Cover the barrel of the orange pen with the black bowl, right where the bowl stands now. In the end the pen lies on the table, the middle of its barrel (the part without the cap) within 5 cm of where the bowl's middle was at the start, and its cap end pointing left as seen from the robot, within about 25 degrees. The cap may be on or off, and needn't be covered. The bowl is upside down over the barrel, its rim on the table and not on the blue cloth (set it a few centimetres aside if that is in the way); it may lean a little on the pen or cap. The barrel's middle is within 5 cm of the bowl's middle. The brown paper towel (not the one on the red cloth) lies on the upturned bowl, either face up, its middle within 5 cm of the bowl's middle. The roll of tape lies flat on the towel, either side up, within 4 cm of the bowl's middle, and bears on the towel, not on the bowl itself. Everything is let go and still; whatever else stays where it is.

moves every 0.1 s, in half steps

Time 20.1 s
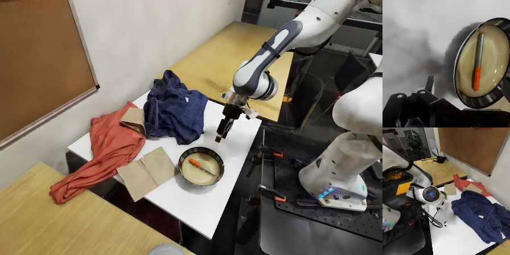C543 R545652389475587458452452427087e625502390

R477492538495498509500
R478492534496498507500
R477492530496498507500
R476492524496496507500
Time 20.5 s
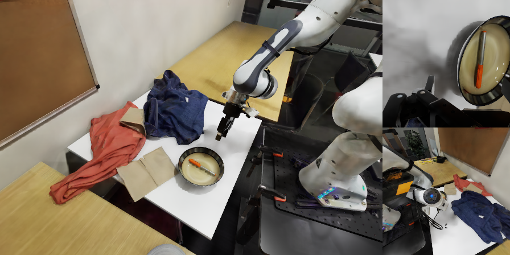C543 R546652391474587458452451428087e626503391

R475492523496496507500
R473492522498496506500
R473494522498496506500
R479496518498498506500
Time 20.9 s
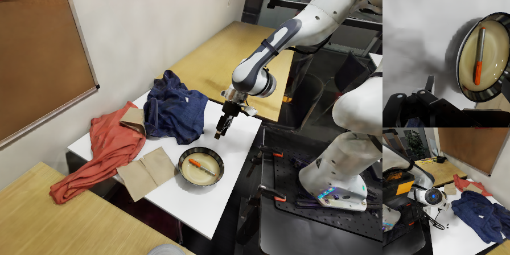C543 R544651393474586457453449428087e627503392

R484498512
R492500503
hold
hold
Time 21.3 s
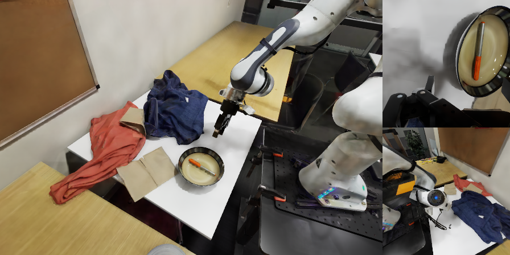C543 R542651394472585456454448428087e627505394

hold
hold
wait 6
R498522490501500498483
R492544482501500498483
